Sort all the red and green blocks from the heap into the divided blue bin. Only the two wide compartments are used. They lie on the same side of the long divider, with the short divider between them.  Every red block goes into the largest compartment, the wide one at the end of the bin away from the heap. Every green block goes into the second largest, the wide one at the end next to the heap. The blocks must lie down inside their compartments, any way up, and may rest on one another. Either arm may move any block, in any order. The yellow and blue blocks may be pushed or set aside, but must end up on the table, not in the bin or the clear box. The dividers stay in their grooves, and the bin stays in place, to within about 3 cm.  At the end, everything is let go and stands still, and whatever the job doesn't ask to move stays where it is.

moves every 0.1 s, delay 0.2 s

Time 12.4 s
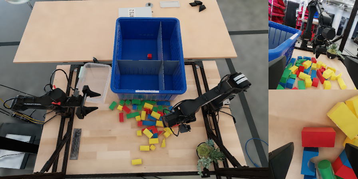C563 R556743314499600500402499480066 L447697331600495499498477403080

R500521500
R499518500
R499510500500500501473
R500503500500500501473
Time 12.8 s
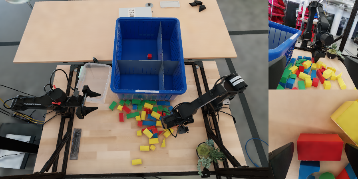C563 R556752314499600500402499480066 L447697331600495499498477403080

R500499500500500500483
R500500500500500500486
R499500500500500500486
R499500500500500500486
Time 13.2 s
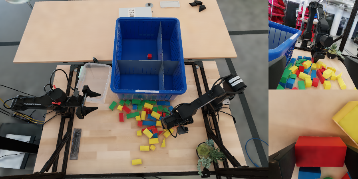C563 R556753314499600500402499480055 L447697331600495499498477403080

hold
hold
hold
hold
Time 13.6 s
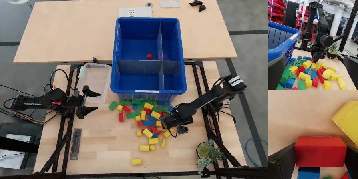C563 R555753314499600500402499480055 L447697331600495499498477403080

R501486500
R500472500
R495453505500502502490
R489441509500504503490
R480435517501508507490
R474436522502510509490
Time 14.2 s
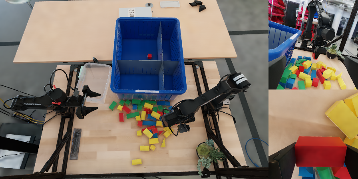C563 R555743314498600500402498481055 L447697331600495499498477403080

R467439528501514512490
R465440530500517513490
R465443534498521515490
R465446538497523516490
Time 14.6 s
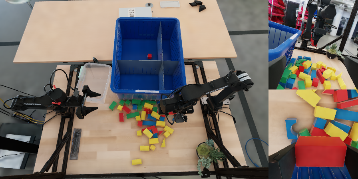C563 R544718322486599502401486494055 L447697331600495499498477403080

R469455549498524514490
R472464556500524512490
R479477565502523509490
R484485570503522507490
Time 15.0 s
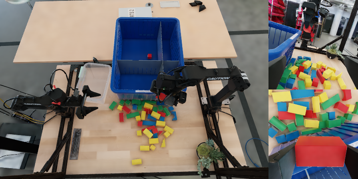C563 R528695340466594508411465528055 L447697331600495499498477403080

R489492574502521506490
R491494574502520506490
R492498575501520507490
R493499574501519508490
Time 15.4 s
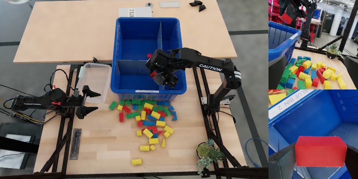C563 R521690368461589522427456553055 L447697331600495499498477403080

R494500574499519509490
R494503573497519509490
R494511571493518510490
R494517571491518512490
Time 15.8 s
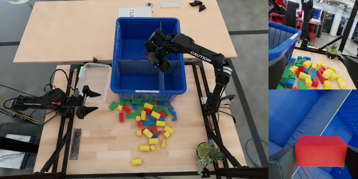C563 R517690395460586532446449567055 L447697331600495499498477403080

R494527567487519512490
R494534564485520512490
R494546550490515505490
R495554541496511498490
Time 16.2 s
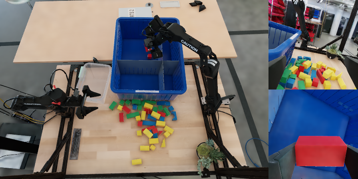C563 R514699426455584532478455587055 L447697331600495499498477403080

R496562524504501486490
R497569513508493478490
R498561506507491481490
R498551505504494488490
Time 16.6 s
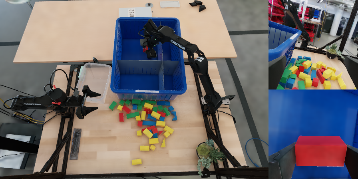C563 R512722440466588534483459590055 L447697331600495499498477403080

R498534505502498495490
R498524505
R499512503500500500514
R499503501500500500514
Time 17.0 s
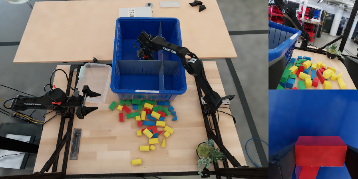C563 R511740442477590537469457585055 L447697331600495499498477403080

R500499500500500500511
hold
hold
hold
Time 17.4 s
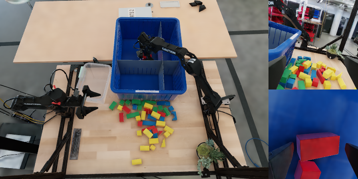C563 R511742442477590537469457585067 L447697331600495499498477403080

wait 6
R503487495
R507475489
R506455491496506509471
R503442496492512519471
R501434494489512524481
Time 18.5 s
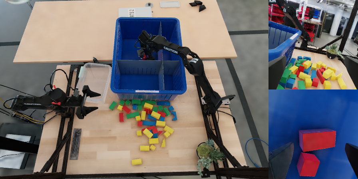C563 R512735440476590536471457586062 L447697331600495499498477403080

R500433490489509525500
R500441472492505516500
R500447456496503508500
R500460442495509503500
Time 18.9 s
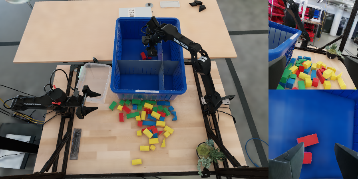C563 R513713438457585530494464593039 L447697331600495499498477403080

R501468436492515503500
R501480429487520503500
R502488427483522503500
R501495426479524503500
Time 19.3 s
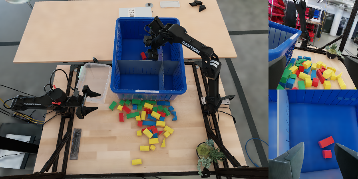C563 R513693414454584529512474596039 L447697331600495499498477403080

R501498426477526502500
R502500428476527501500
R503500431476527501500
R503502434476527499500
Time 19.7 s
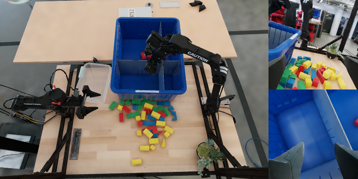C563 R515691384461590519545501589039 L447697331600495499498477403080

R503503434477528498500
R504506434479528495500
R505510434480528493500
R506522436485524490500
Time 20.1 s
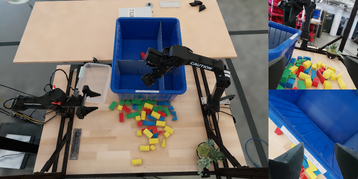C563 R517691357468595505576522561039 L447697331600495499498477403080

R505535437488520487500
R505549444494510486500
R505555450499503487500
R505560456500498488500
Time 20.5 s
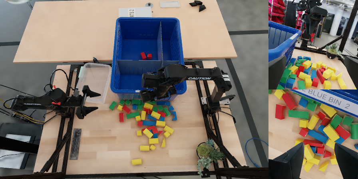C563 R520702332483598496594518531039 L447697331600495499498477403080

R505562459499496490500
R505557467495497492500
R505552472492498493500
R504538480491500495500
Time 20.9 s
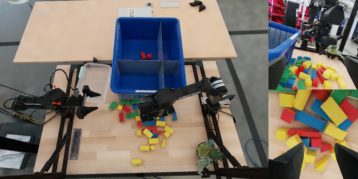C563 R523725315498600495594503533039 L447697331600495499498477403080

R503529485493500496500
R501514492496500498500
R501505497
hold
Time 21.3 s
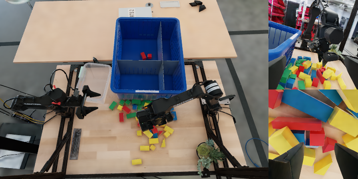C563 R525739307505599485594500533039 L447697331600495499498477403080

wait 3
R500510499
R500519496
R500524495
R501525496
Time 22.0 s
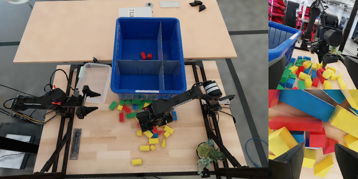C563 R525742306505599484594500533039 L447697331600495499498477403080

R501523497
R501520497
R501511498500499499475
R500503499500499499475
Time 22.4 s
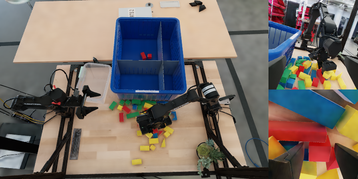C563 R525751305505599484594500533038 L447697331600495499498477403080

R500500500500500500484
R501500500500500500486
R501500500500500500486
R500500500500500500486
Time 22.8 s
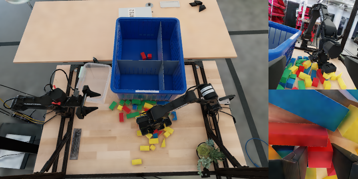C563 R525753304506599484594500533027 L447697331600495499498477403080

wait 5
R501486500
R501472500
R498452506501501502490
R495440513503502503490
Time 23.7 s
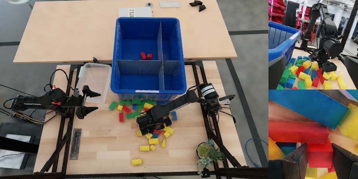C563 R525750304505599484594500533027 L447697331600495499498477403080

R491434525504505506490
R489435535505507508490
R487438543502510511490
R487441547499511512490
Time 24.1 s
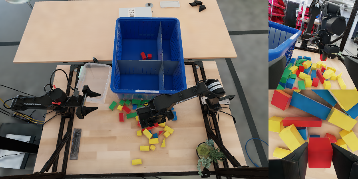C563 R523727311500599488596504529027 L447697331600495499498477403080

R486447551497512514490
R485448553497512515490
R487457560499511515490
R487465564501509515490
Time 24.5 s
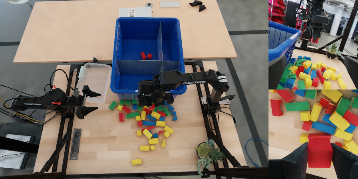C563 R516704330480597488597521513027 L447697331600495499498477403080

R487478570504507514490
R487485572506505513490
R488492574508503512490
R488494575510502511490
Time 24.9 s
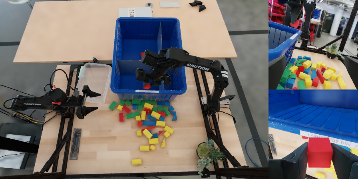C563 R510692356460591493591540502027 L447697331600495499498477403080

R489497574512501510490
R489499575513500509490
R489506574513498507490
R489511572513496505490
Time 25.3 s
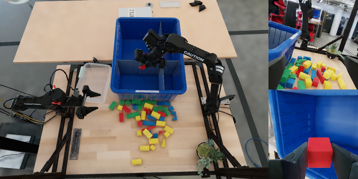C563 R504690386446584506584553506027 L447697331600495499498477403080

R491527560508496501490
R492539549504496497490
R495555533495500494490
R498567524488505491490
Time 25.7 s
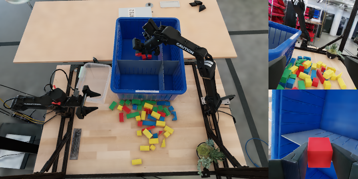C563 R499698413442580514581556518027 L447697331600495499498477403080

R506572512485508488490
R511572504486509485490
R508561500491506487490
R503552499495503490490
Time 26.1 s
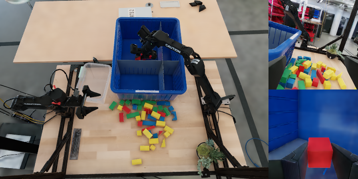C563 R499721421452588506588547507027 L447697331600495499498477403080

R499535500499501496490
R496525499
R497512501500500500514
R500504501500500499514
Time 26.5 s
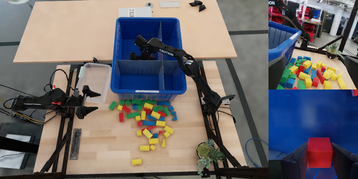C563 R502743420466594501594534499027 L447697331600495499498477403080

R500499500500500500511
hold
hold
hold
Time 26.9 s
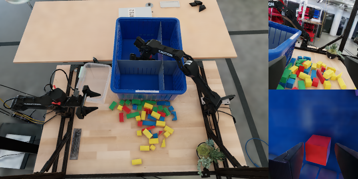C563 R501746420466594501594534499039 L447697331600495499498477403080

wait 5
R505488500
R510476499
R505459501502499505500
R498450502505497509500
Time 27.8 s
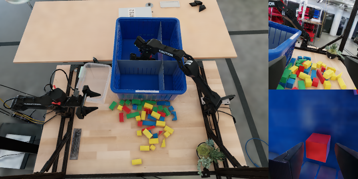C563 R502743420466594501594534498039 L447697331600495499498477403080

R489438500510492513500
R484431496515487515500
R486431485521481511500
R491434475526477507500
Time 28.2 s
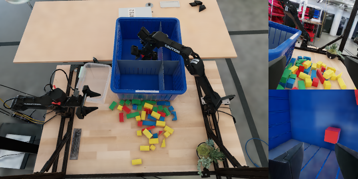C563 R500722420453588506588547508039 L447697331600495499498477403080

R495448461527474500500
R496459452527472496500
R497474440525468492500
R498485433523465490500
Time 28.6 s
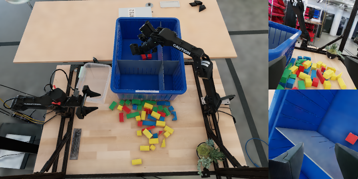C563 R496699412441580515576547546039 L447697331600495499498477403080

R498495433521462489500
R498498435520461488500
R499501441521460489500
R500502445521460491500
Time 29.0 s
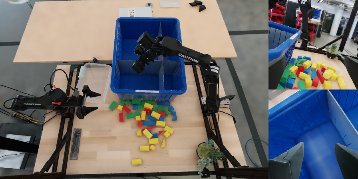C563 R496691383444582512539514591039 L447697331600495499498477403080

R500504448520459492500
R500506448520459491500
R500508450520459492500
R500511451519459492500
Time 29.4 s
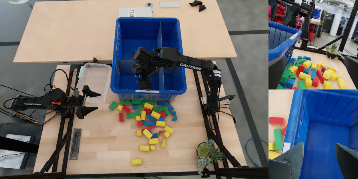C563 R496692360450586504483485597039 L447697331600495499498477403080

R501522452518459490500
R501529452517459488500
R503543455513464485500
R504554459509470483500
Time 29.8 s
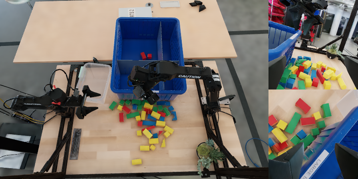C563 R497698340459591500431469565039 L447697331600495499498477403080

R505561464505479482500
R505563467503485482500
R505556473502490485500
R504548477501494488500
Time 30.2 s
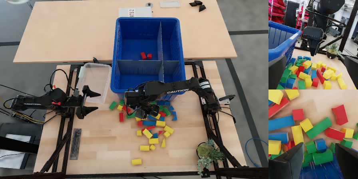C563 R499720324481598499406482530039 L447697331600495499498477403080

R503535483501496492500
R502527488500497494500
R501513493500499497500
R500504498
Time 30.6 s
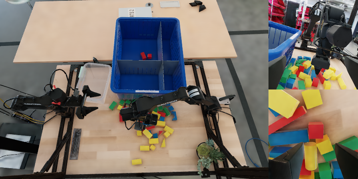C563 R502738315497600500402497521039 L447697331600495499498477403080

hold
hold
hold
hold
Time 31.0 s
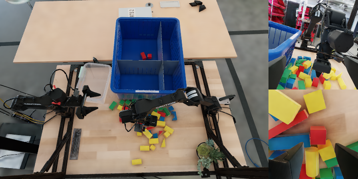C563 R502740314499600500402499521039 L447697331600495499498477403080

R499512500
R500524500
R501528500
R500525501
R499513500500500500473
R500505500500500500473
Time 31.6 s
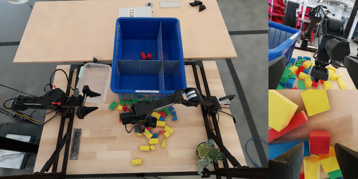C563 R502748314499600500402499521039 L447697331600495499498477403080

R500500499500499500483
R500500500500500500487
R500499501500500500487
R500500500500500500487
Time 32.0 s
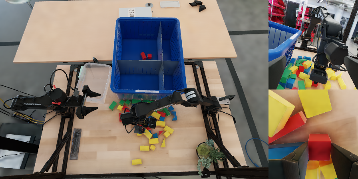C563 R502751314499600500402499521027 L447697331600495499498477403080

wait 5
R501486500
R501471500
R499450505500502504490
R498438510499503506490
R497431520498508512490
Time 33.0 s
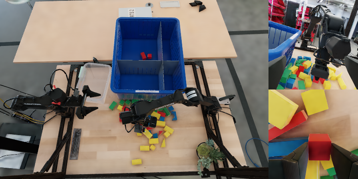C563 R502743314498600500402498521027 L447697331600495499498477403080

R497430526497511515490
R495433533495518518490
R496434537493523519490
R497441545490531519490
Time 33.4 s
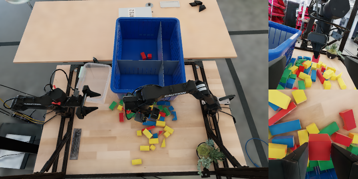C563 R500719321484599498406486530027 L447697331600495499498477403080

R497447550487537519490
R499464555485542515490
R500475559483544512490
R499487560482544509490
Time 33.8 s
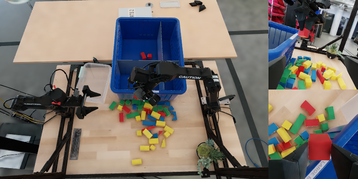C563 R498693342456590499438471573027 L447697331600495499498477403080

R500492561481545509490
R500495560481544510490
R501498561480543511490
R502500563480542512490
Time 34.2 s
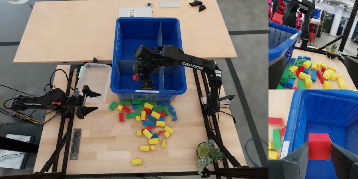C563 R497688364448585507490485598027 L447697331600495499498477403080

R502502565480542513490
R502506568480542514490
R503511570480542513490
R503526563480537509490
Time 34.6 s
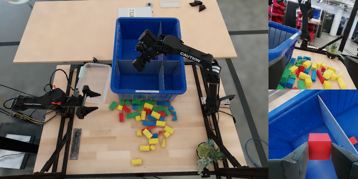C563 R497689393443579520554518582027 L447697331600495499498477403080

R503540555479532506490
R502556544481524501490
R503563537482519497490
R503567528486512494490
